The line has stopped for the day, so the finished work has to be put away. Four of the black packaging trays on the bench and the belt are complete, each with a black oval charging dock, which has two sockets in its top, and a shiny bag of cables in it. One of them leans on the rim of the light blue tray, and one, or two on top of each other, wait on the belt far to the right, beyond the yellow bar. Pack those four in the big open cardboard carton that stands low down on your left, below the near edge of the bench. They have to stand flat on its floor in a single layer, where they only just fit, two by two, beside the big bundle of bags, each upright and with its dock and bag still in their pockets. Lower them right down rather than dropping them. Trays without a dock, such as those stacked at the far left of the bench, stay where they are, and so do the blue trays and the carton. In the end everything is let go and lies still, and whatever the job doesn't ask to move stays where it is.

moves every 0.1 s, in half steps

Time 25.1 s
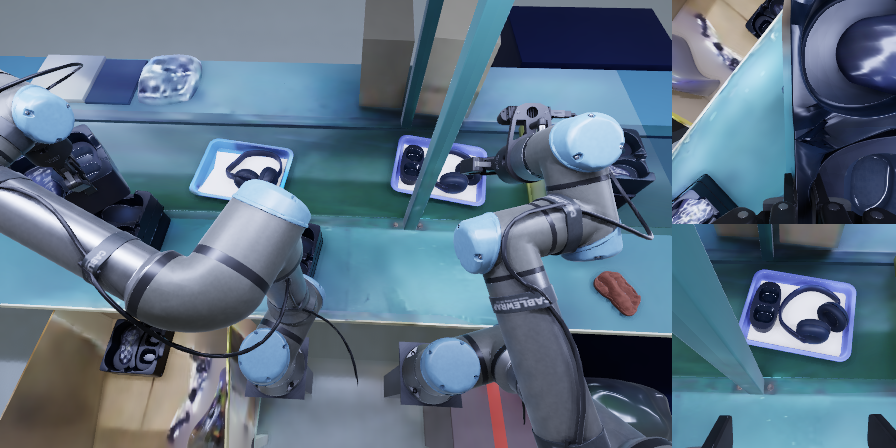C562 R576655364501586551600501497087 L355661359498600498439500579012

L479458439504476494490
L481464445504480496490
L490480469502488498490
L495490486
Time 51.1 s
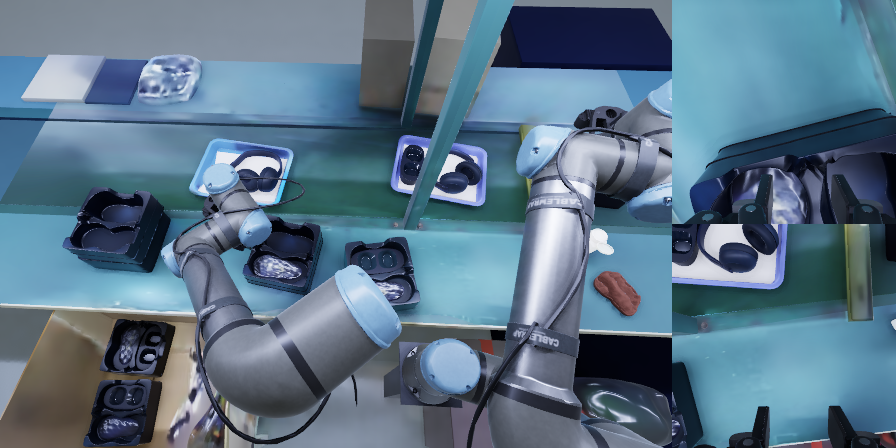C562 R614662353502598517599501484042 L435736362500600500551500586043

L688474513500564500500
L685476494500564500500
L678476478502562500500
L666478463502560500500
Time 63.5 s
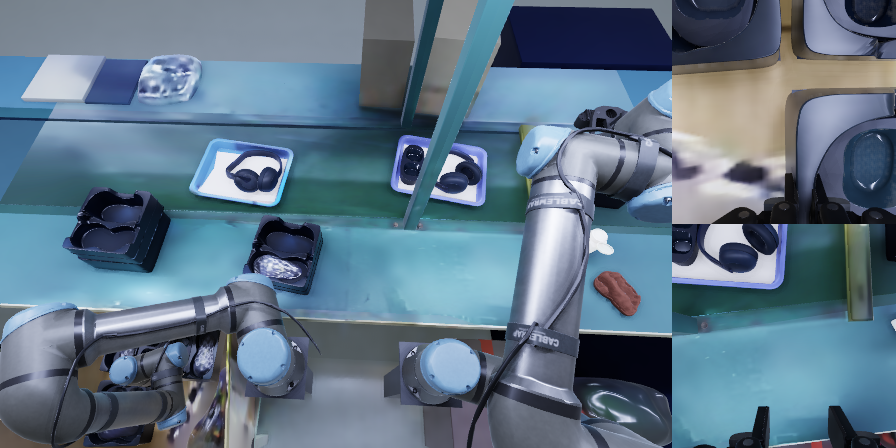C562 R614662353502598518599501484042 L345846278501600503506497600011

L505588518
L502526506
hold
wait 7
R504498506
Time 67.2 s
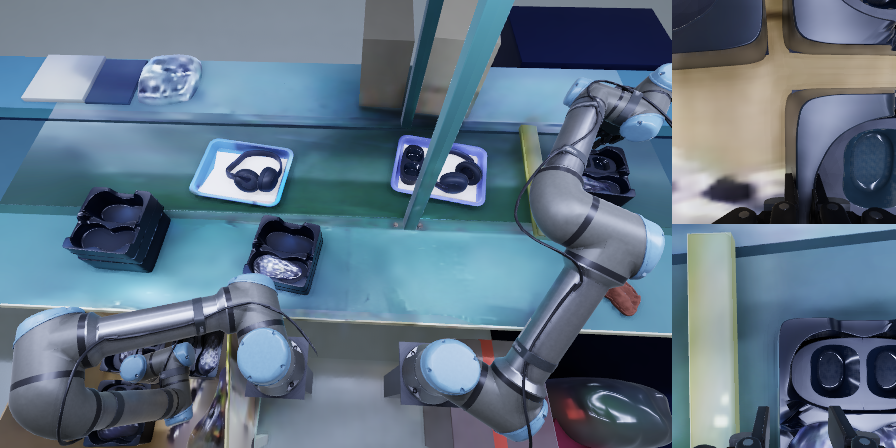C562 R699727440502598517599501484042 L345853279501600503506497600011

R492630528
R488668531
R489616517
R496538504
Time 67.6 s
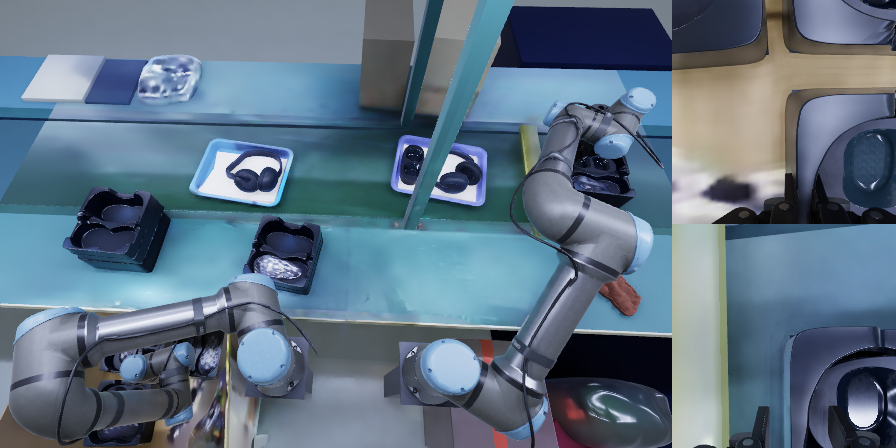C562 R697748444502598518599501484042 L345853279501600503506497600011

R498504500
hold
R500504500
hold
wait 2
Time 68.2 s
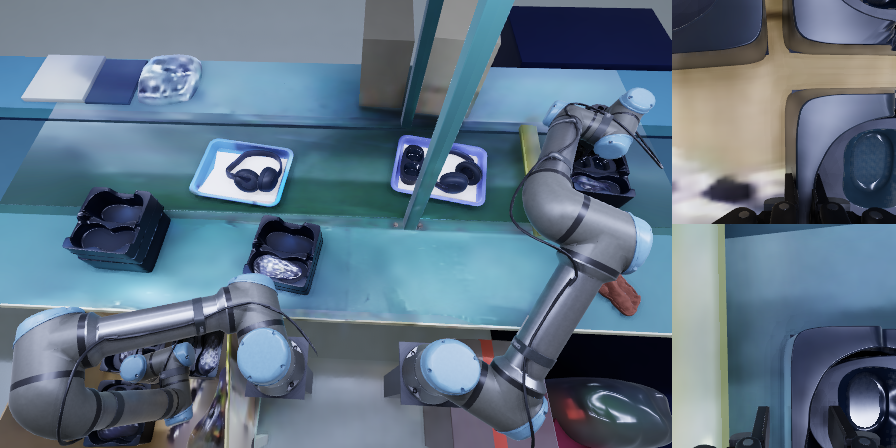C562 R697749444502598517599501484042 L345853279501600503506497600011

hold
R500500500498500498460
R500500500498500498460
R500500500500500500460
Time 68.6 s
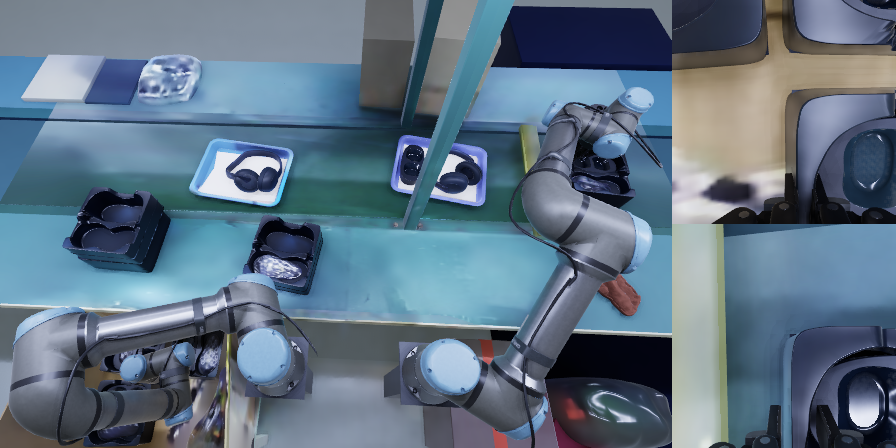C562 R697749444503599517599500484019 L345853279501600503506497600011

R500500500502500500474
R500500500500500500489
R500500500500500500489
R498498500498500500489
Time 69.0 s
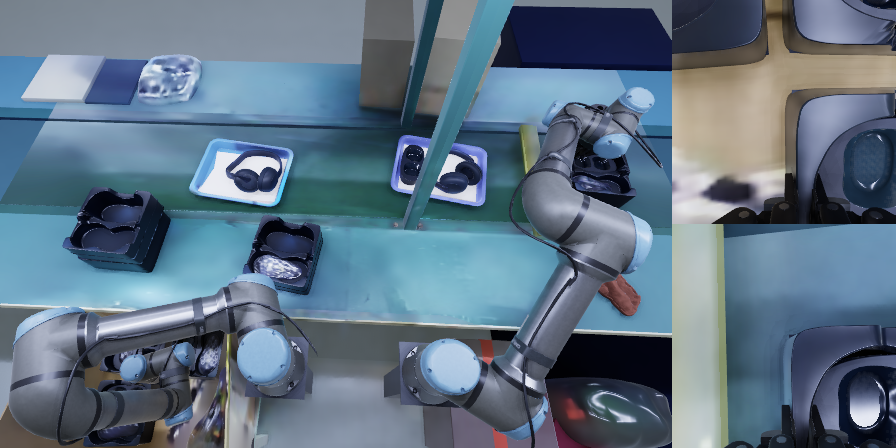C562 R697749444503598517599500484011 L345853279501600503506497600011

R498500500
hold
hold
hold
R500478500
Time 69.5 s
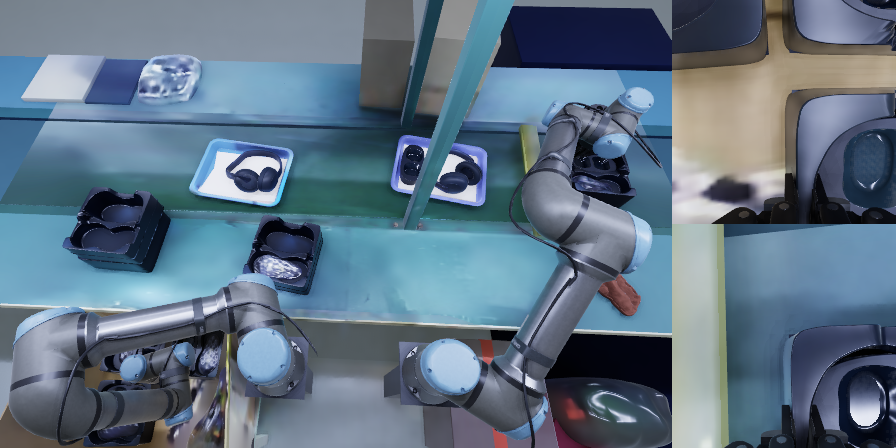C562 R697749444503599517599500484011 L345853279501600503506497600011

R500458500
R498426498
R496406498
R477394475502494500490
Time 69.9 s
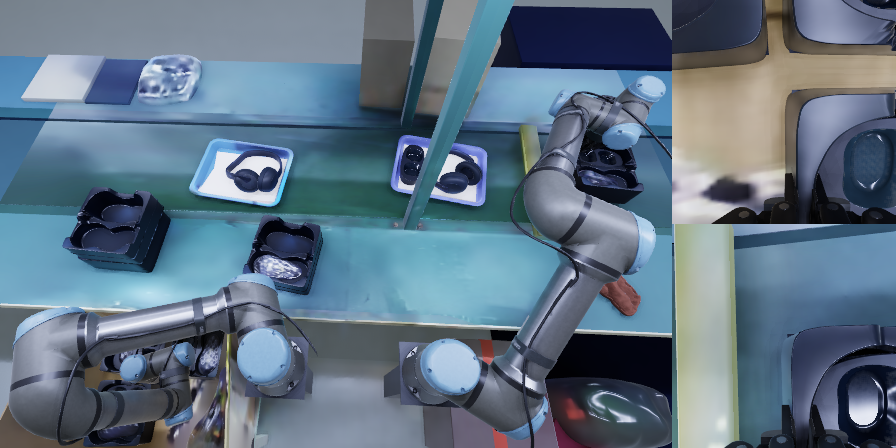C562 R696737443502599516599500484011 L345853279501600503506497600011

R462394456502488500490
R442404431500482500490
R438414424500482498490
R431422416500482498490
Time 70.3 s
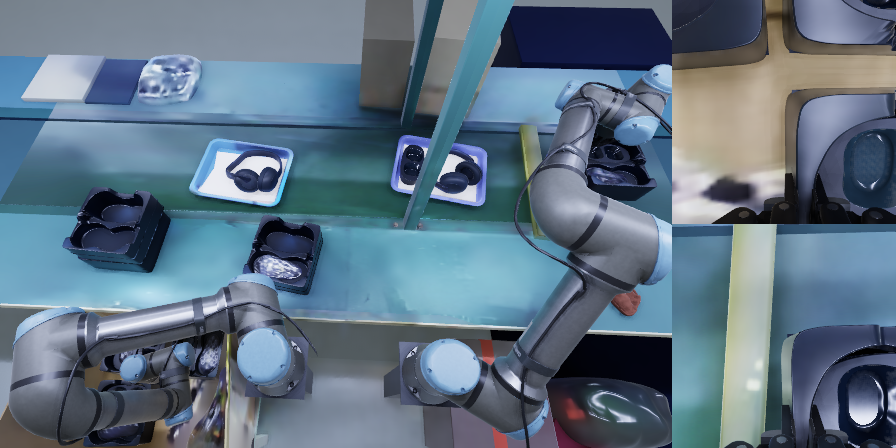C562 R686721431501599516600500494011 L345853279501600503506497600011

R431422416502482498490
R433424418502484500490
R432426420502484500490
R440432428500484498490
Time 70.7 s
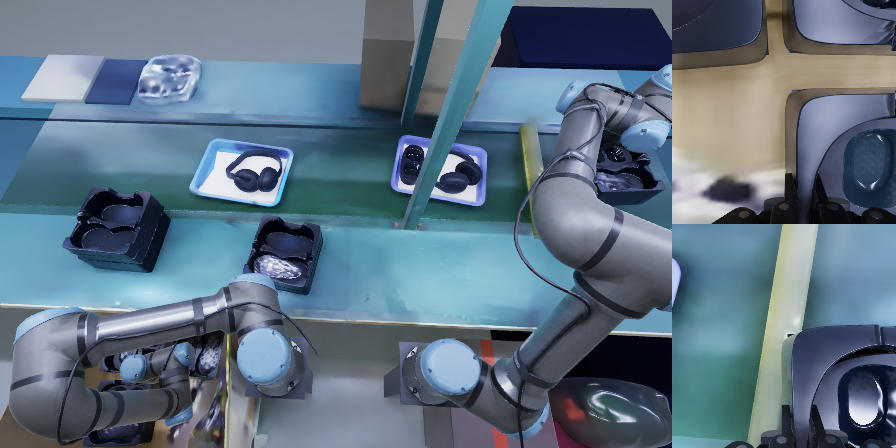C562 R674708416499599517600500504011 L345853279501600503506497600011

R444438433500484498490
R455450445500488498490
R461456452500490500490
R477474475
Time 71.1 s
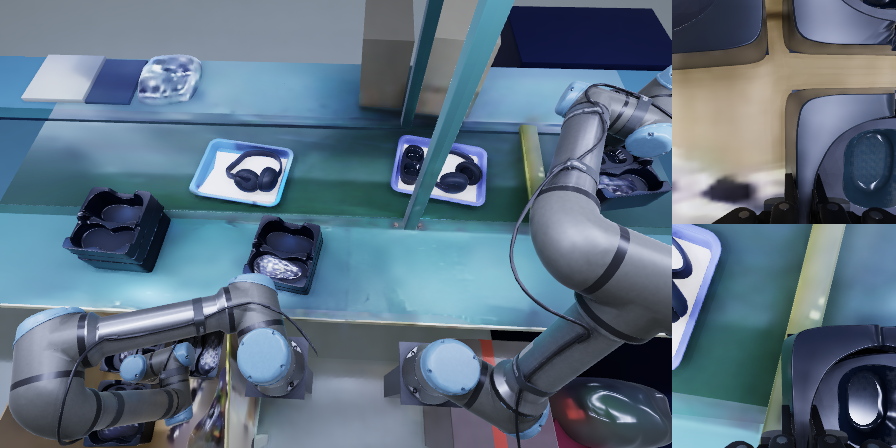C562 R666700406498599516599500512011 L345853279501600503506497600011

R491486489
hold
hold
R486494499
R448482497500502500490
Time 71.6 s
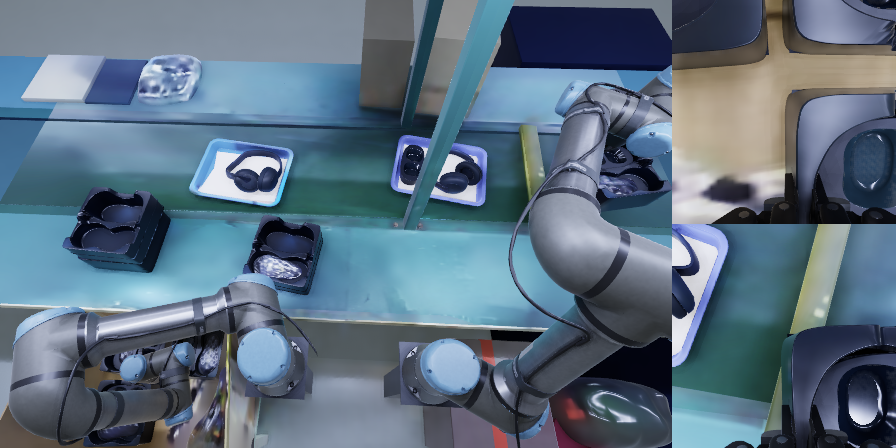C562 R664699405498599516599500512011 L345853279501600503506497600011

R392470490500504500490
R339458477498506498490
R300458455498506498490
R278464429498508498490
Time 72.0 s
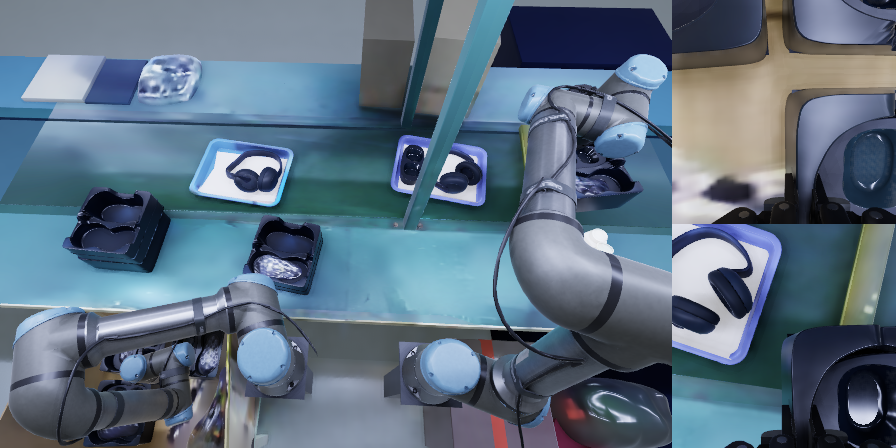C562 R634692400499599515600499509011 L345853279501600503506497600011

R271478399498508498490
R281496375498510498490
R302518354500510498490
R331542344500510498490
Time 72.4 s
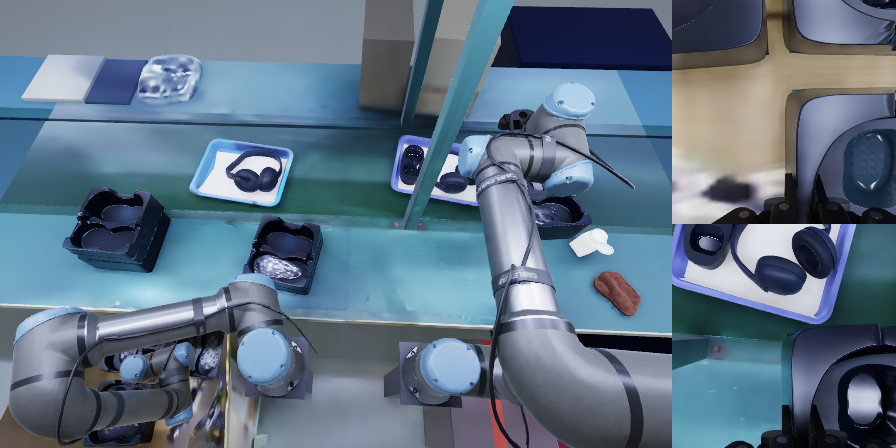C562 R596692377501599514600498503011 L345853279501600503506497600011

R363560344502508496490
R396572356502508496490
R425578374502508498490
R450574401502506500490
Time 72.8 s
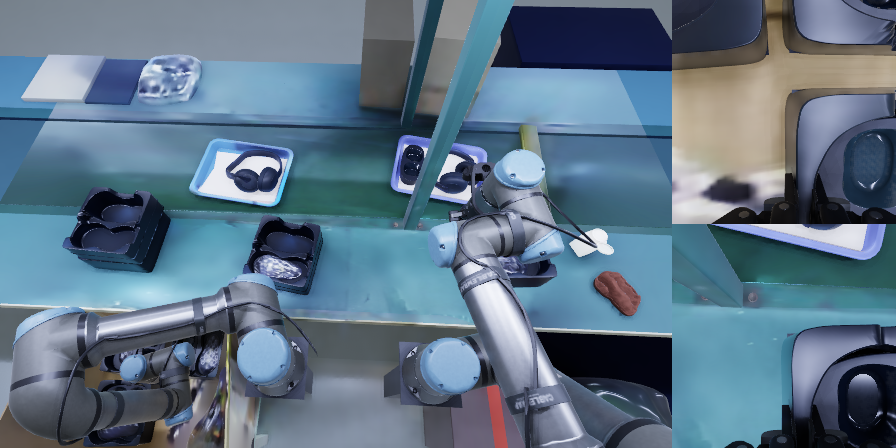C562 R577705352504599516600497498011 L345853279501600503506497600011

R468562426502504500490
R482540457
R493518482
R498506496
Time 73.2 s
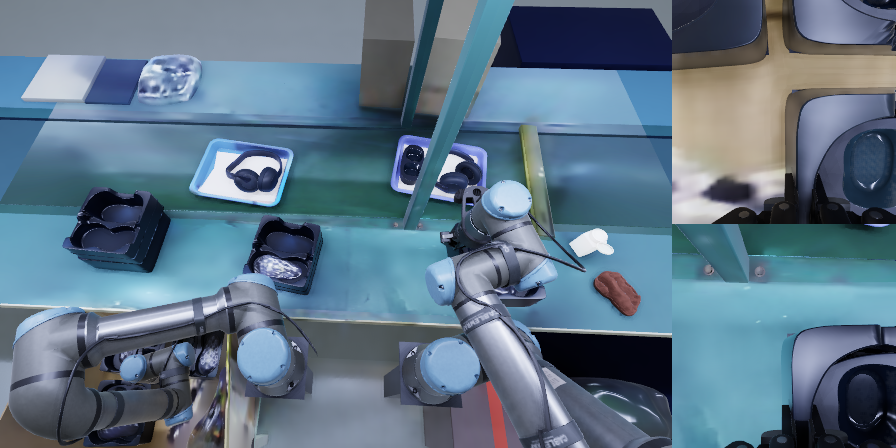C562 R573712344504599516600497497011 L345853279501600503506497600011

hold
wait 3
R492502506
R465512522
R422526540500496500490
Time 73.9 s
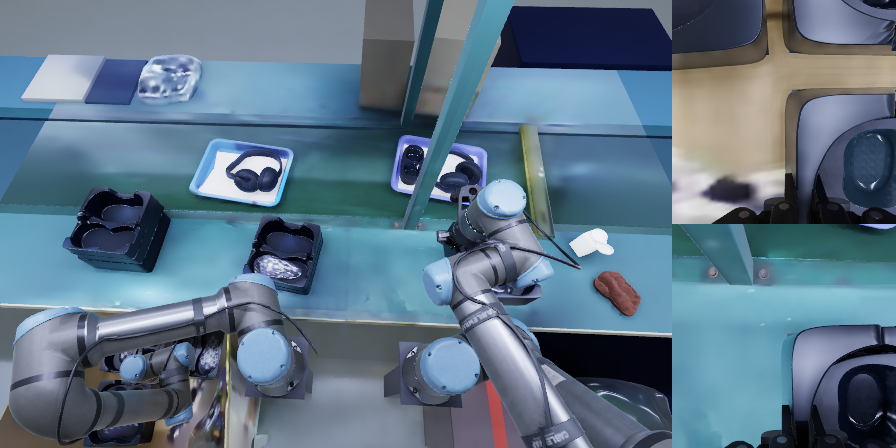C562 R570713346504599517600497497011 L345853279501600503506497600011

R379542551498492500490
R343552549498490500490
R318562536498490500490
R303568515500488500490
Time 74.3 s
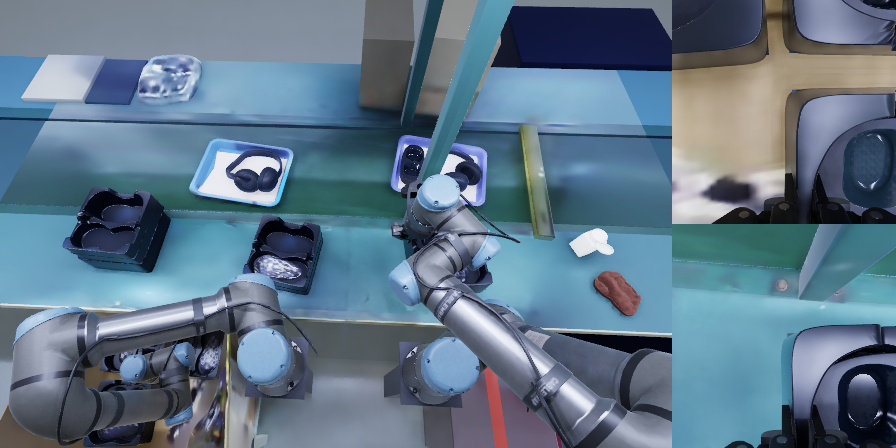C562 R541722354503599516600497503011 L345853279501600503506497600011

R302570491500488500490
R315566471500488498490
R342560459500492498490
R380548457500492500490
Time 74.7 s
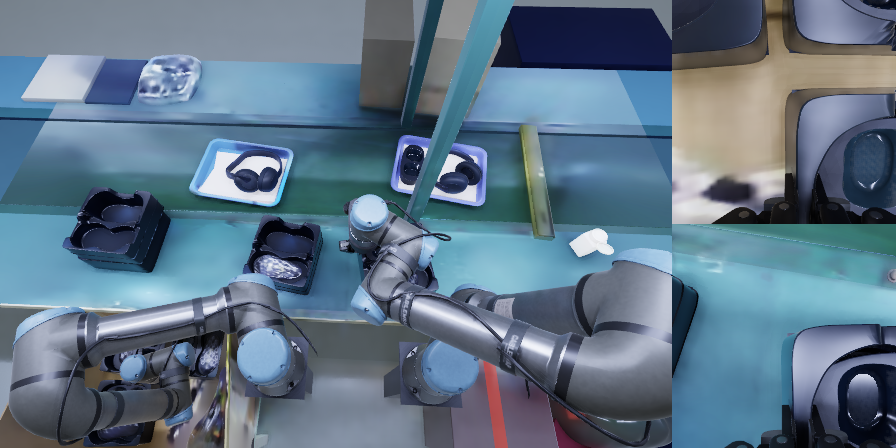C562 R509734349502599516599496510011 L345853279501600503506497600011

R426532468
R467514484
R492504496
hold
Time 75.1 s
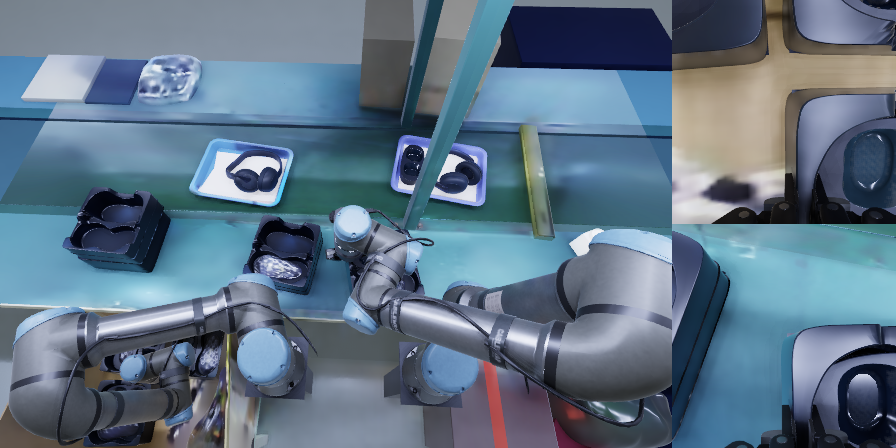C562 R502737346501599516599497511011 L345853279501600503506497600011

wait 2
R500524500
R500568500
R500586500
R502556498
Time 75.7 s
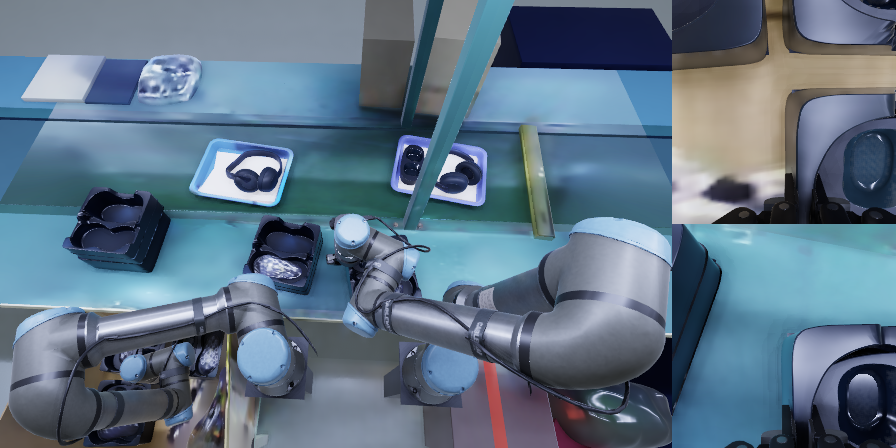C562 R503747346501599516599497511011 L345853279501600503506497600011

R500516500
hold
hold
hold
R500500500500500500532 L500500500502500502532
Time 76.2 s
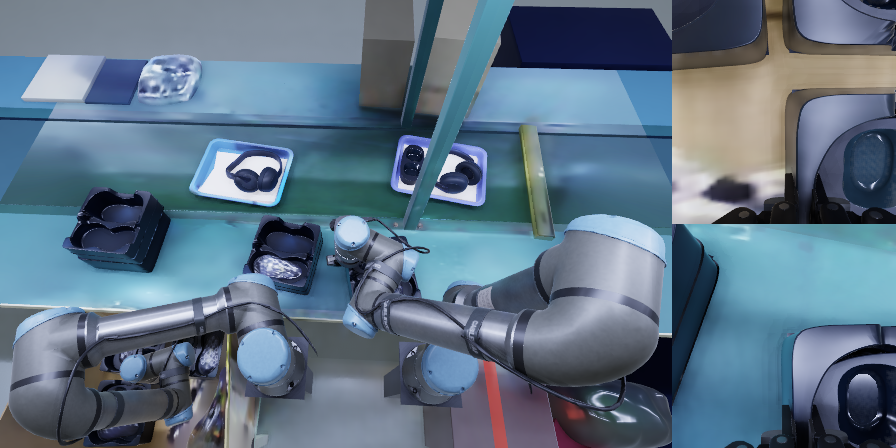C562 R503748346501599516599497511011 L345853279501600503506497600011

R500500500500500500532 L500500500502500502532
R500500500500500500532 L502502500500500500532
R500500500500500500521 L506504500500500498520
R500500500500500500509 L504502500500500498508
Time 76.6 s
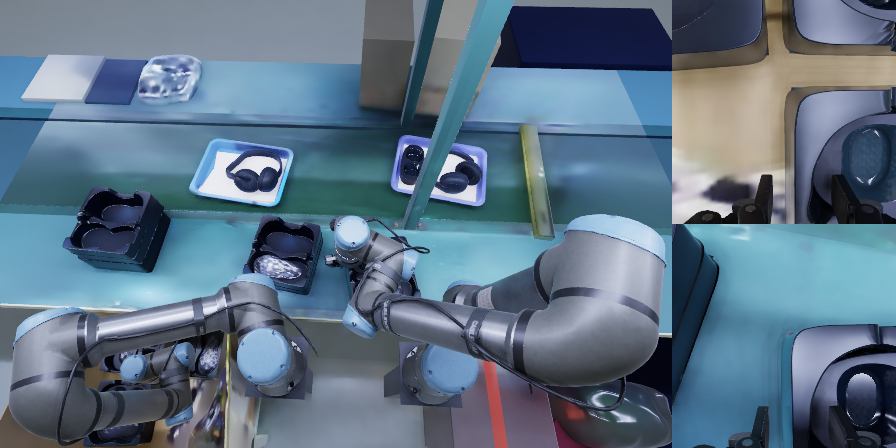C562 R503748346501599516599497511043 L345853279501600504506496600043

hold
hold
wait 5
R500486500 L500482500
R500474500 L500462500
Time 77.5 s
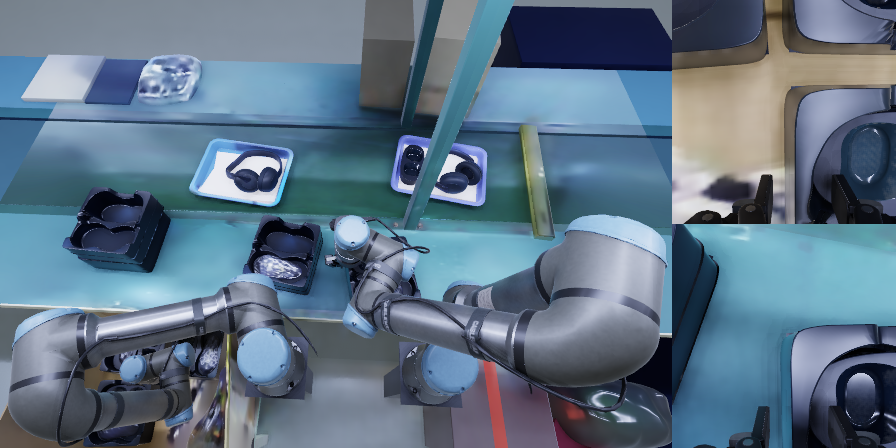C562 R503747346501599516599497511042 L346852279501600504506496600043

R500454500 L500436500
R502446500 L500424500
R510432503 L500404498
R518426505 L498392498
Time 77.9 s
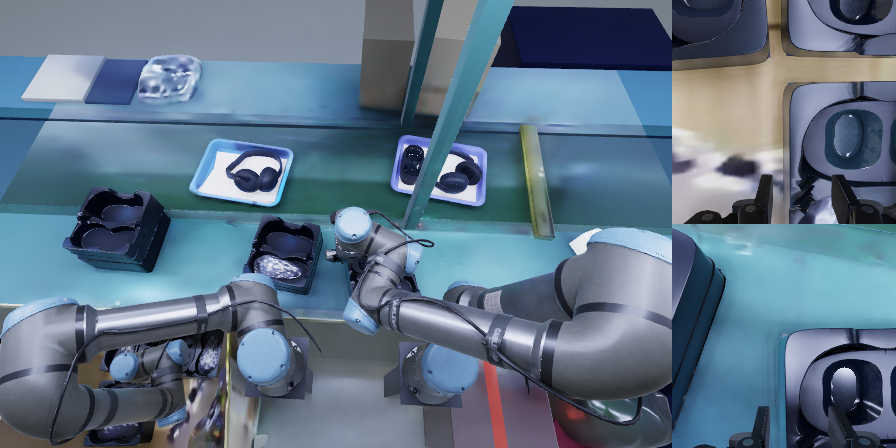C562 R504737347501599516599497511042 L346837279501600504506496600043

R534424508 L498380498
R544426508 L498378498
R553430511 L502376500
R555432511 L502376502
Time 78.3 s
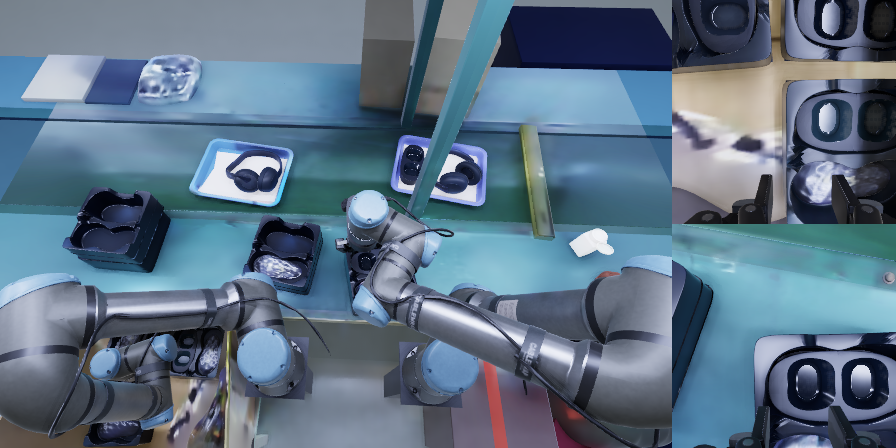C562 R512723348501599516599497511042 L346815279501600504506496600043

R559436511 L506378508500502502500
R562436510 L509378513500506502500
R562436508 L517382521500514502500
R562434508 L520382527498520500500
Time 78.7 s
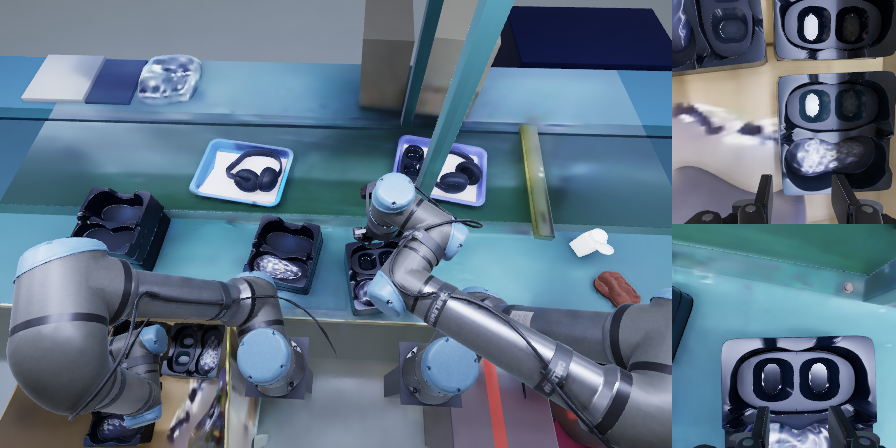C562 R523712350501599516599497511042 L348793282501600504511496599043

R562436506 L528388538498528500500
R562436504 L534390542498532502500
R560436501 L541398552500534502500
R560436501 L545402557498534502500
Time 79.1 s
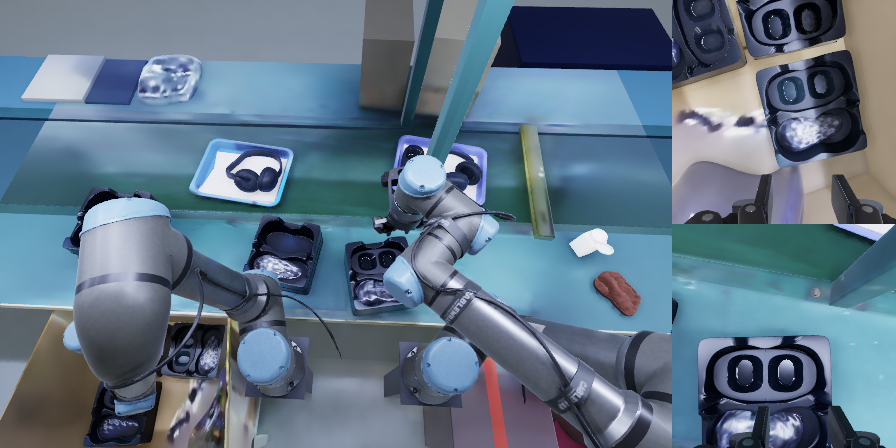C562 R534700351501599516599497511042 L355774290501600503531497595043

R562436500 L550410565498534502500
R562436500 L554416569498534502500
R562434498 L558424575500534502500
R562436500 L560428578498534502500
